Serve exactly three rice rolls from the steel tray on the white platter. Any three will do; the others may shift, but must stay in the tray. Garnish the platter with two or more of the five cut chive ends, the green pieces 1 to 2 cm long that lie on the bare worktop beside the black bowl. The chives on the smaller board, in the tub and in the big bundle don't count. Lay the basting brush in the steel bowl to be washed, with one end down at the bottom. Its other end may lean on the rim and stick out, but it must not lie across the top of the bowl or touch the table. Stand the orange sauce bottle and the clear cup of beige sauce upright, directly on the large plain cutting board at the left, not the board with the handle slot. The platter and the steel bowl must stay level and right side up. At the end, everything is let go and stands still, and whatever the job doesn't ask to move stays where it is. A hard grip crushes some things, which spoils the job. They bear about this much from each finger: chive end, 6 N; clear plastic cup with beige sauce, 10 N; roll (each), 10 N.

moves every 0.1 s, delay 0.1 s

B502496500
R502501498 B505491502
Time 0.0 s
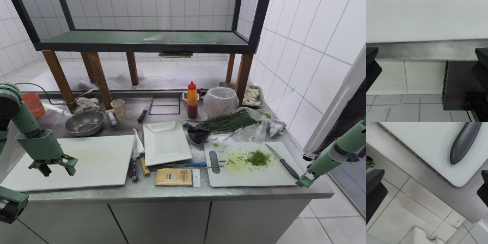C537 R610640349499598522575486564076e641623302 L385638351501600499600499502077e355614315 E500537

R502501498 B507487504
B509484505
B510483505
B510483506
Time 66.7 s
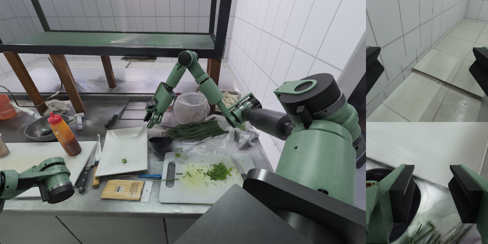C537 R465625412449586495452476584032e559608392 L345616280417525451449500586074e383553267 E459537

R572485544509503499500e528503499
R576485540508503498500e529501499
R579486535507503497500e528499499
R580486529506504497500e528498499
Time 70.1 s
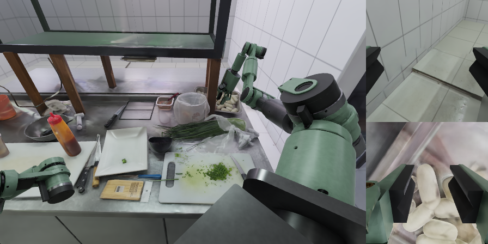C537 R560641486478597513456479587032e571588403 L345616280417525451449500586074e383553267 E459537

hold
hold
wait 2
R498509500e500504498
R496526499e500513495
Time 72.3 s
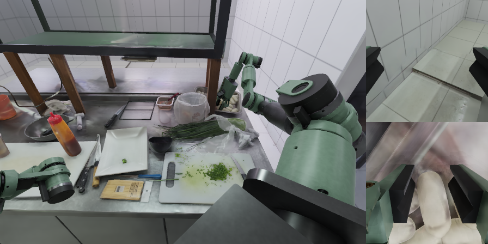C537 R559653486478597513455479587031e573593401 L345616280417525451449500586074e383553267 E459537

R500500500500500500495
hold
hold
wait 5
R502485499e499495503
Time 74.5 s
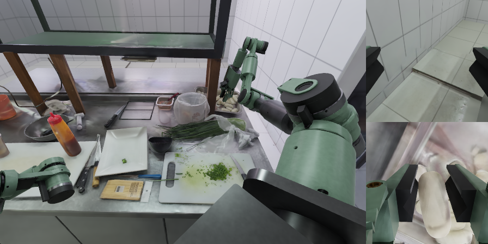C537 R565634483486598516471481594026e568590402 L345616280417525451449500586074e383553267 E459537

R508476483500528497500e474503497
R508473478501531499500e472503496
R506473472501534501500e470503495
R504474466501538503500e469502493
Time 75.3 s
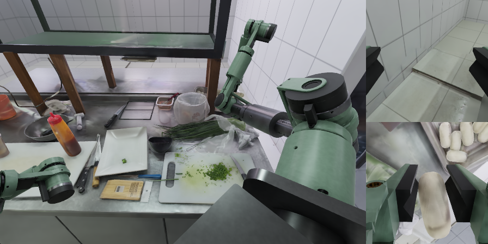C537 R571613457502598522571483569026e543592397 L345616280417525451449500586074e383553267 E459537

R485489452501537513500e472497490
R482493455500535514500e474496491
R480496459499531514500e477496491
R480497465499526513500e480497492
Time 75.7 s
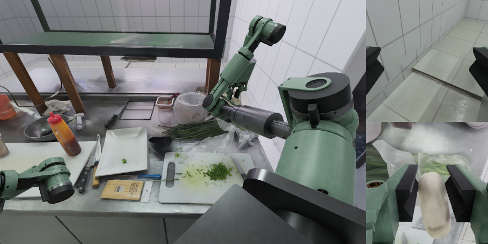C537 R565609436496597523598500519026e532590393 L345616280417525451449500586074e383553267 E459537

R482498472499521511500e484498493
R487499480499515508500e489499494
R492500489500509504500e493499496
R497500496500503502500e497500498
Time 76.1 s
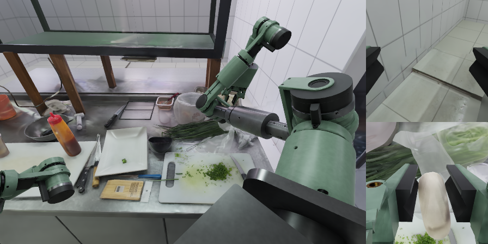C537 R559608425488596524599514490026e526589390 L345616280417525451449500586074e383553267 E459537

hold
hold
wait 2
R498500503501498499500e498501499
R494499510502494496500e496502497
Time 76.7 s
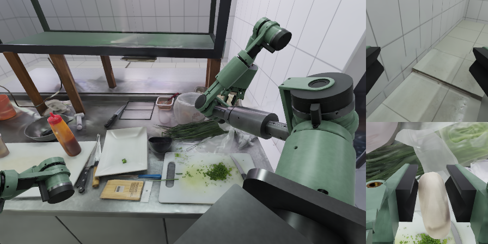C537 R558608424488596524598515489026e525589389 L345616280417525451449500586074e383553267 E459537

R487498519503487493500e493503494
R478497528504481491500e490504492
R466497535505476489500e488505490
R450498538506472489500e486507487
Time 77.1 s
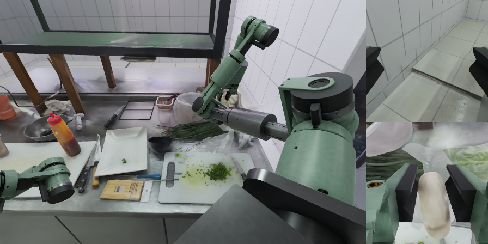C537 R550607434493596527599504512026e522591387 L345616280417525451449500586074e383553267 E459537

R433500538507468490500e484508485
R416504533508465492500e483508483
R400509523507464495500e483509481
R389514509505464497500e483508481
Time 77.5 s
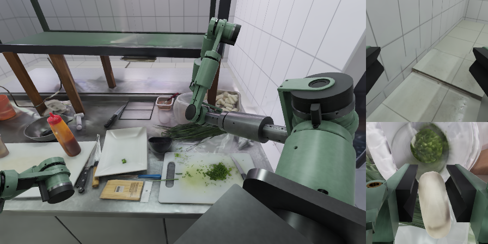C537 R518608449490594534581487558026e515594380 L345616280417525451449500586074e383553267 E459537

R382520493503464499500e484507481
R381525476501466502500e485507480
R387528461498469504500e486507481
R398529450496472504500e487506482
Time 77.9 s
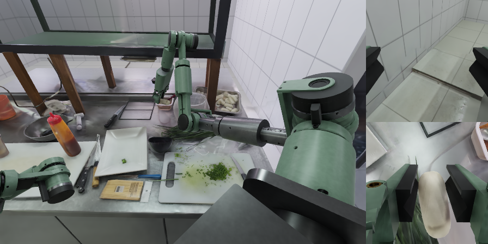C537 R467617444473592528541485590026e508598371 L345616280417525451449500586074e383553267 E459537

R412528445495476505500e489505483
R428525445494480505500e491505485
R445521451494485504500e493503488
R463515462495490502500e495502491
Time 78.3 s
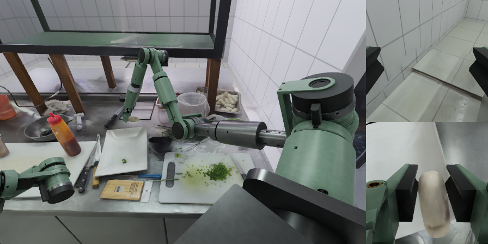C537 R431629420460591508509495599026e504600365 L345616280417525451449500586074e383553267 E459537

R480508478497494501500e497501495
R493503492e499501498
R499501499
hold
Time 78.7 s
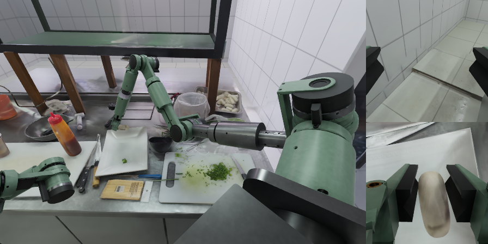C537 R423632411458591501501499600026e503601362 L345616280417525451449500586074e383553267 E459537

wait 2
R499520500e505512495
R500560500e515531486
R504568498e517535484
R504535497e510518491
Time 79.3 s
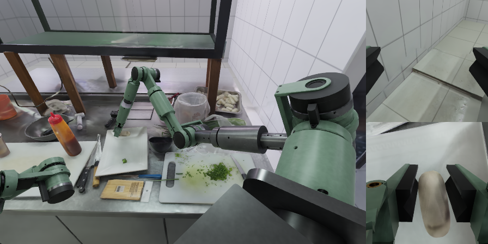C537 R423647412458591502501498600026e505606360 L345616280417525451449500586074e383553267 E459537

R500506500
hold
hold
hold
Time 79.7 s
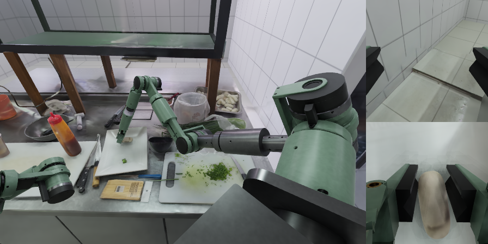C537 R424652412458591502501498600026e508610358 L345616280417525451449500586074e383553267 E459537

hold
R500500500500500500508
R500500500500500500508
R500500500500500500506
hold
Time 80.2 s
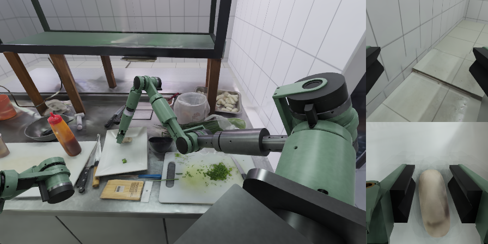C537 R424652412458591502501498600031e507610358 L345616280417525451449500586074e383553267 E459537

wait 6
R500485500e498495503
R499458500e493482512
R499454501e492479513
R500477502e496490506
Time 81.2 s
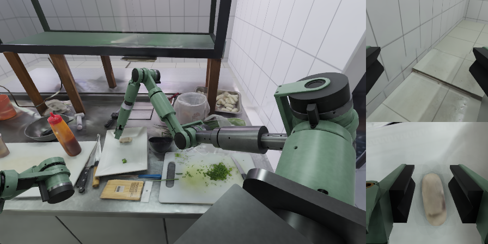C537 R423641411458591502501499600032e506606361 L345616280417525451449500586074e383553267 E459537

R500495501
hold
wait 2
R506498505501501500500e501501501
R521490521503505499500e503500504
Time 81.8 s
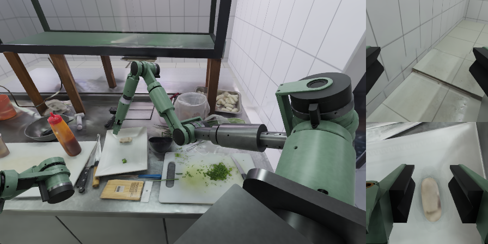C537 R423637412458591502501498600032e505604363 L345616280417525451449500586074e383553267 E459537

R541481541506510497500e505497509
R563473555508515496500e508496513
R586467561507520496500e511496516
R605465558506525496500e513495518
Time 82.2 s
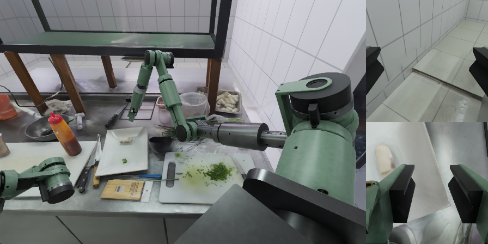C537 R445628431464591518519488598032e508603366 L345616280417525451449500586074e383553267 E459537

R620467547504529496500e515495519
R628472530500532497500e516494520
R627478511497535500500e517493520
R617484492496535503500e517494518
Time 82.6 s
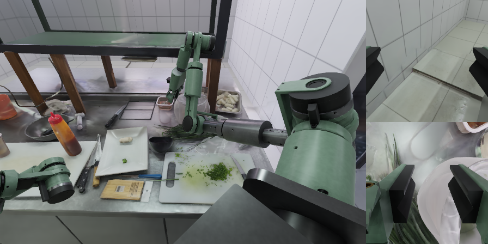C537 R498614449481592534559483579032e514600375 L345616280417525451449500586074e383553267 E459537

R601491478494532505500e516495516
R581497470493529507500e515494515
R559500469495525508500e513496512
R539501475496518506500e509497508
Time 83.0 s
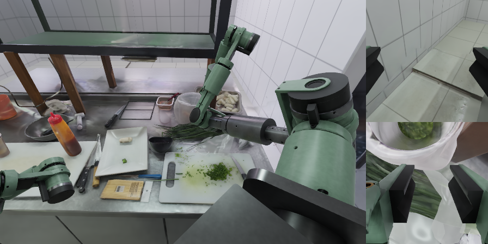C537 R539611440489594532589495545032e520598381 L345616280416525451449500586074e383553267 E459537

R521501485497510504500e506498505
R507500495499504502500e502499502
hold
hold
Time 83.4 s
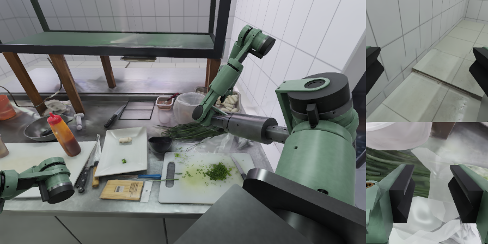C537 R547612434488594531594501533032e523597384 L345616280417525451449500586074e383553267 E459537

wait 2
R502502503500499499500e501500501
R510505510498498498500e504498504
R519509520497496497500e508494509
R525513529496493495500e512491512
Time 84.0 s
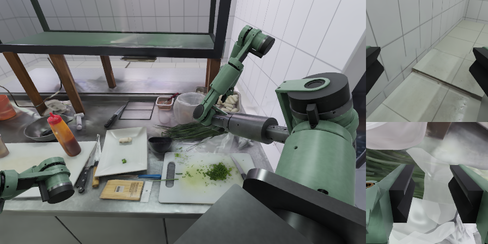C537 R550614437490595528594500535032e524596385 L345616280417525451449500586074e383553267 E459537

R529518535495490495500e516489515
R532523540495488496500e520487517
R530527543495486497500e522486518
R525529543496485498500e523485518
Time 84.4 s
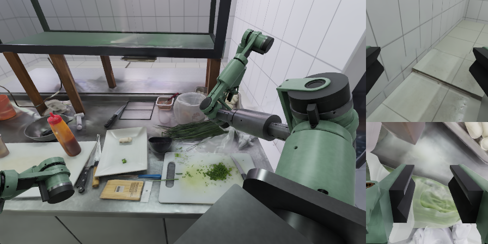C537 R563623454493598520586496550032e531592391 L345616280417525451449500586074e383553267 E459537

R520530542498484499500e523485516
R513529541500483501500e524485515
R506526538501484502500e523486514
R501522533502486503500e521487511
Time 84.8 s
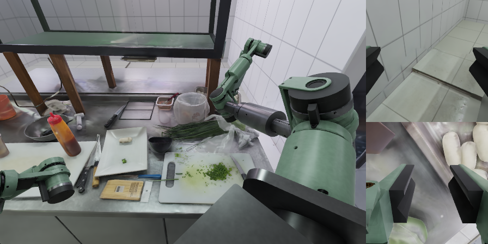C537 R570636472489598515570497571032e541586398 L345616280417525451449500586074e383553267 E459537

R497517528502488503500e518489509
R496511521502491502500e514492507
R497506512502495501500e508496503
R499502504e502498501
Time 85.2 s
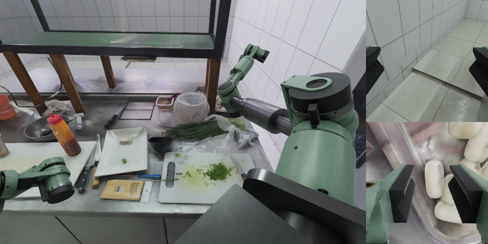C537 R568642483483597516558497581032e548582402 L345616280417525451449500586074e383553267 E459537

hold
hold
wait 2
R498509502e502502500
R494525506e503508498
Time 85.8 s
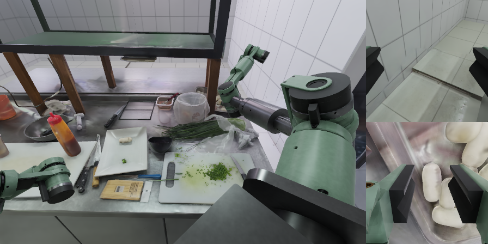C537 R568643484483597517557496582032e548582402 L345616280417525451449500586074e383553267 E459537

R494528506e504509498
R497514502e503504499
R499503500
hold
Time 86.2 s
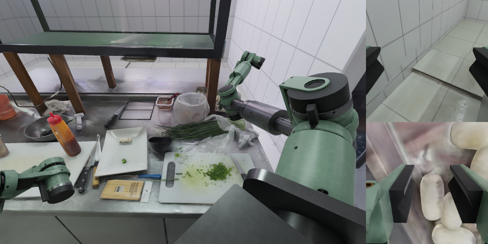C537 R566651486483597516557496582032e549584401 L345616280417525451449500586074e383553267 E459537

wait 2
R501504500e503502500
R502512500499501501500e505506499
R503513499e505507499
R502506499e501504499
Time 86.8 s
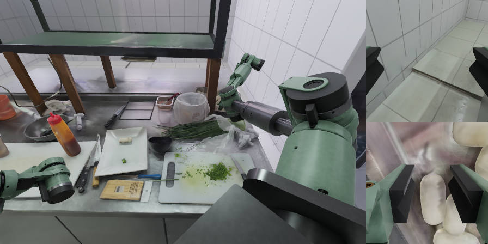C537 R566654486482597516558497581032e549585401 L345616280417525451449500586074e383553267 E459537

hold
hold
hold
hold
R501500500e497499500
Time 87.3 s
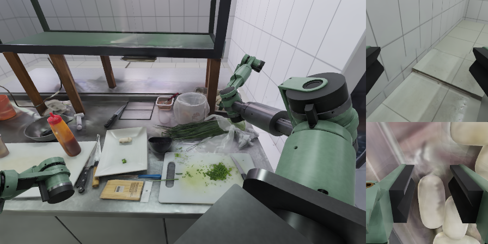C537 R566655485482597516558498581032e550586401 L345616280417525451449500586074e383553267 E459537

R502500499501498499500e495496500
R501499498e494496500
Re498497501
hold
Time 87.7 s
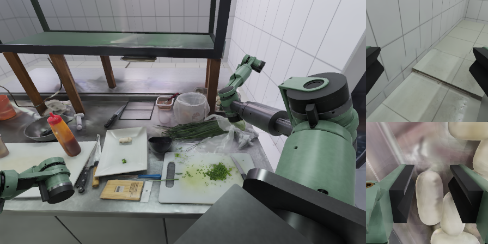C537 R567655485482597516557496582032e548585401 L345616280417525451449500586074e383553267 E459537

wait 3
Re500497501
R499500499500499500500e497495501
R498500498e497494501
Re499496501
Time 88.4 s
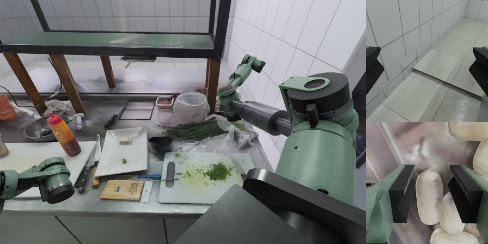C537 R567655485482597516556496583032e548584401 L345616280417525451449500586074e383553267 E459537

hold
hold
hold
hold
hold
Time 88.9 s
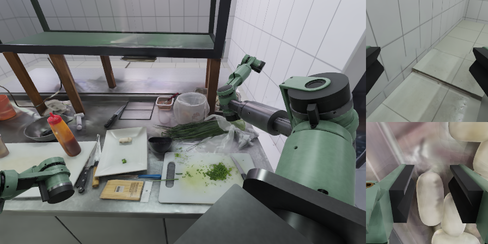C537 R567655484482597516556496583032e547584401 L345616280417525451449500586074e383553267 E459537

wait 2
R500500500500499500492
R500500500500499500492
R500500501500500500495
hold
